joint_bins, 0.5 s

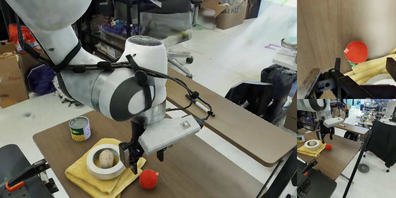R joints -17 35 13 -122 -20 155 -72, 564 -18 89, 0 -2 -100, -99 11 -1, 76. Camera 252 -408 638, 52 64 -56, 78 -63 0

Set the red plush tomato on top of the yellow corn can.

126 128 130 129 126 127 129 215
